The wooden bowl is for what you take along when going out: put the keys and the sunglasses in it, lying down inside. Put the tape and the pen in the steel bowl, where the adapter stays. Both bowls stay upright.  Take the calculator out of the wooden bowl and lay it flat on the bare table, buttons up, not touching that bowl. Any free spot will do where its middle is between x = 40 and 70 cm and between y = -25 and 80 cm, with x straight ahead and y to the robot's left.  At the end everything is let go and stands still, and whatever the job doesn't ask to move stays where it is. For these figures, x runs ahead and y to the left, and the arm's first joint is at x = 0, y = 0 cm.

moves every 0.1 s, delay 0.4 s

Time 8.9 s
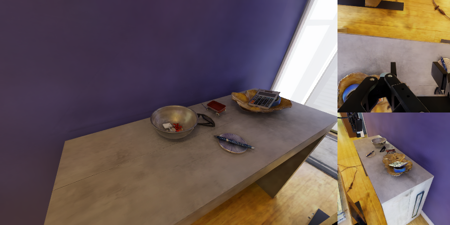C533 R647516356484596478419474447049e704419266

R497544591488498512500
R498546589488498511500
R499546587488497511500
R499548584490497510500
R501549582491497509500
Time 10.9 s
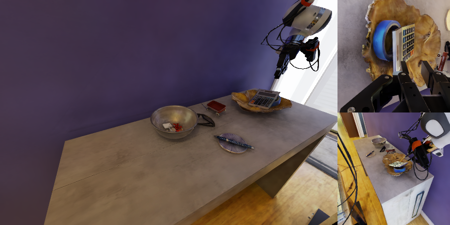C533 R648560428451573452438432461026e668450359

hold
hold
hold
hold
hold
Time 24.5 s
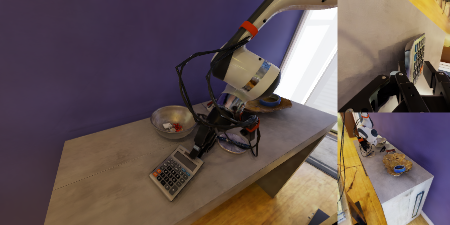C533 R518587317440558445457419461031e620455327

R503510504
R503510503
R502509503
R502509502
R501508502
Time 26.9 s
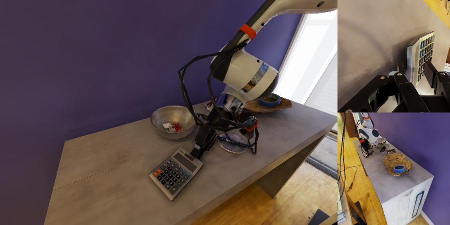C533 R520589320442561446456421458039e621455328

R494469530523480489500
R491479538524477488500
R487488549525475487500
R483494557526474487500
R481503558525475487500
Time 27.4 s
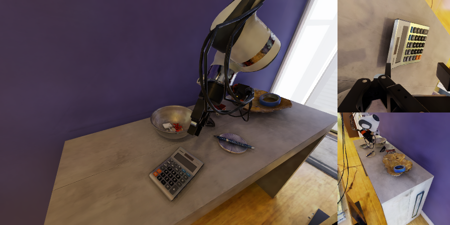C533 R518573329458577452463437432067e623446322

R480509554525475487500
R481514544522478488500
R483515535520481489500
R485518529517484490500
R487520527514485491500
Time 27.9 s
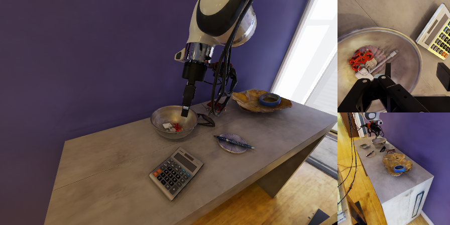C533 R513567349482595473484470406067e619450317

R491519519510489493500
R495516512508491494500
R499509506505494495500
R500503501502496496500
R501498499501497496500
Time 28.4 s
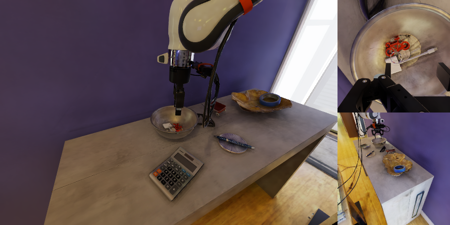C533 R508573363495600495504495400067e611464316

R503496498500498497500
R504496498500498497500
R505497497500498497500
R504497497500498497500
R502498497
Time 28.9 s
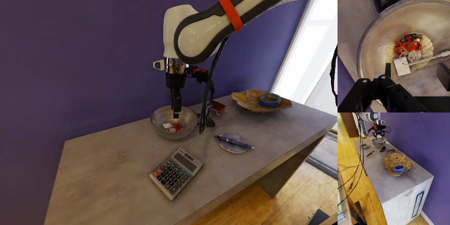C533 R506577366497600500508500400067e609470316

R501499498
hold
hold
hold
hold
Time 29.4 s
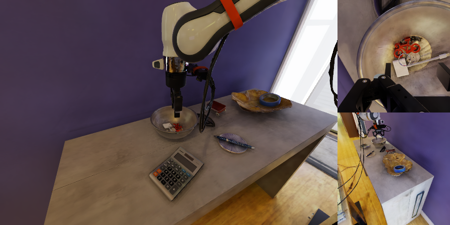C533 R507576365500600500510500401067e608470316

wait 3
R499506500499502501500
R499513500
R499526500499505501500
R498534502500507501500
R496536503500508502500
R494527504501507503500
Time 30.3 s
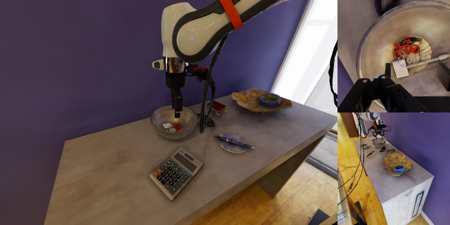C533 R507577365501600500510500401067e608471316

R493522504501505503500
R492517503501504503500
R492515503501504503500
R492514503500504503500
R492514503500503503500
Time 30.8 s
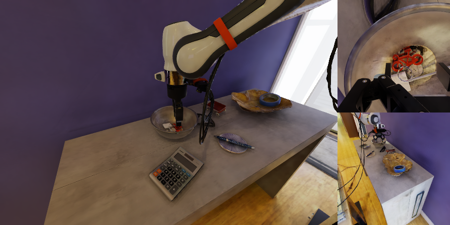C533 R509588365503600499506499400067e607477316

R493512503500503504500
R493511503500503504500
R493511502500503504500
R493511501500503503500
R493508500500503503500
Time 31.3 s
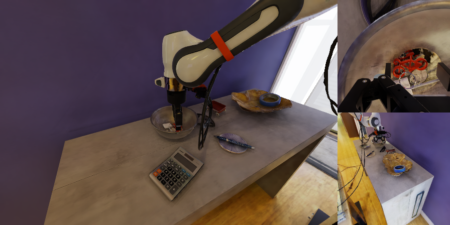C533 R509593365503600499506499400067e606481317

R492506500500503503500
R493503501500503503500
R494503501500503503500
R495503501500503503500
R495502501500503503500
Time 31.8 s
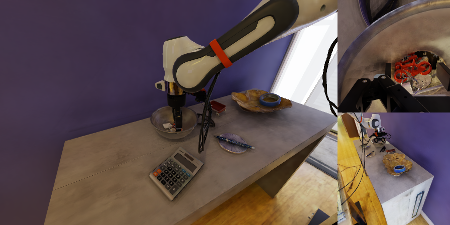C533 R509596365503600500506500400067e606483317

R496502501500503503500
R498502501
R500502500
R501502499
R502502499
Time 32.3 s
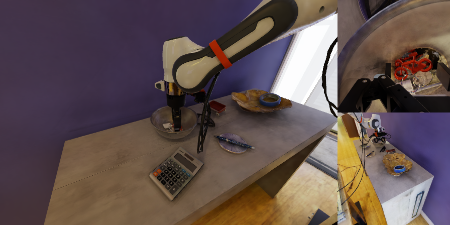C533 R507596365501600500504500400067e606484317

R503502499
R503502499
R503502499
R503501499
R503501499
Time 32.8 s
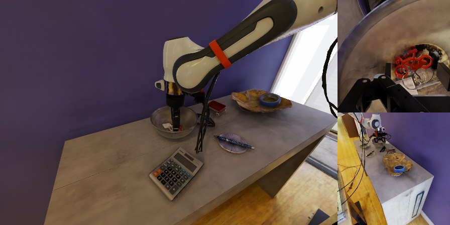C533 R506596366499600500502500400067e606484318

R503501499
R503501499500499499460
R503501499500499499460
R503501499499499499460
R504502499499499499460
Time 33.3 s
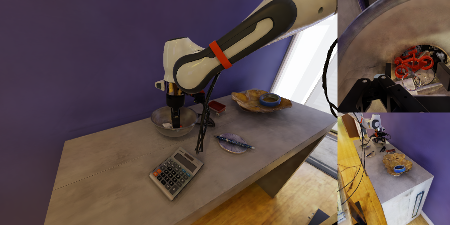C533 R506597366499600500502500400067e606484318

R504502499499499499460
R504502499499499499460
R504502499
R504502499
R504502499
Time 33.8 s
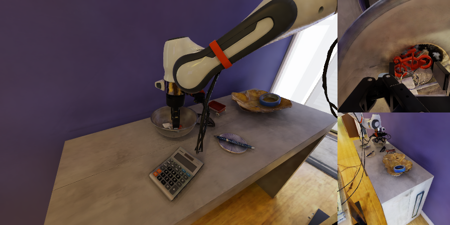C533 R506596366499600500502500400058e606484318

R504502499
R504502499
R504502499
R504502499
R504502499
R504502499
R504502499
R504502499
R504502499
R504502499
R504502499
R504502499
R504502499
R504502499
R505499499
R506496498
R509495497
R511493496
R513492496
R514491496
R513486496
R511481496
R508467497
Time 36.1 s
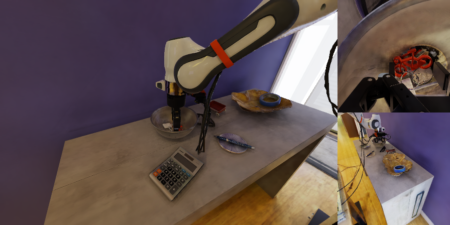C533 R507596365499600499502499400058e606482317

R504454499
R501437500
R502426500
R515429504
R529436509500498497490
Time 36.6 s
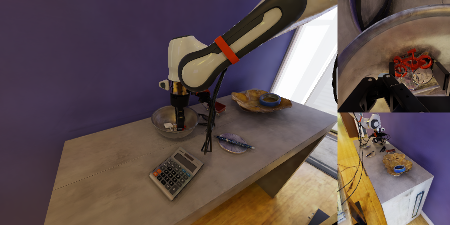C533 R510594364500600499501499400058e607476317

R553452519500499497490
R571465527500499497490
R584477533
R589483535
R590486535
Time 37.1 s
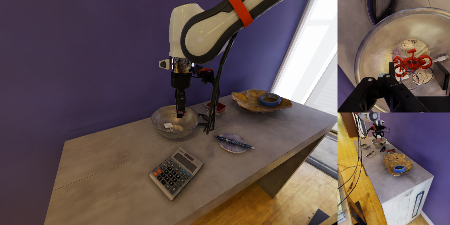C533 R512576366498600499502499400058e611463316

R588487534
R586486533
R583486533
R582485534501498502490
R580486536501498502490
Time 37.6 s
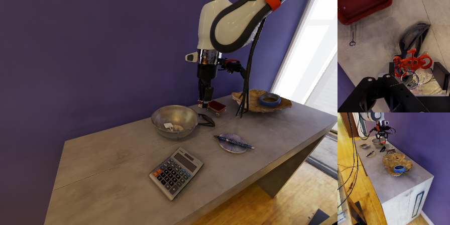C533 R541574379501600499501499400058e622447319

R579486537501498502490
R578486538501498502490
R576489539502498502490
R575492540502499503490
R565500536502499503490
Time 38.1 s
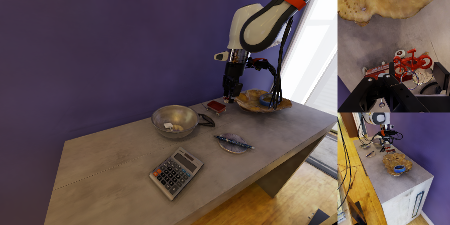C533 R573576391502600498501498400058e634437324

R556507533501499503490
R533517524501499503490
R513525518501499503490
R497527514502499503490
R491527513502499503490
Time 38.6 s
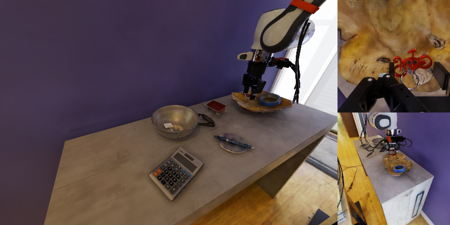C533 R604579404503600498502498400058e643433330

R490520515502500503490
R500500500500500500490
R500500500
R498498503
R497497505
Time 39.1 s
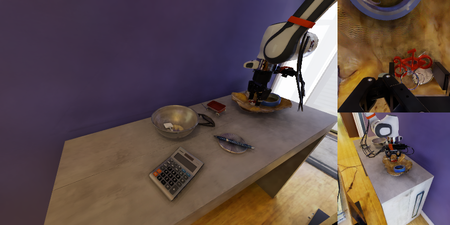C533 R613589404502600498503498400058e644437336

R497496506
R496495507
R496495507
R494495510
R492495513
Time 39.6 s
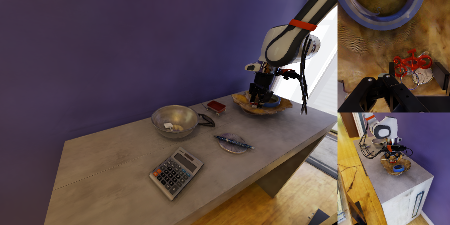C533 R614590402503600498503498400058e643437336

R490496515501500502490
R489497517502501502490
R489498519502501503490
R489500520502501503490
R490502521502501503490
R491502519502501502490
R493501517
R493500515
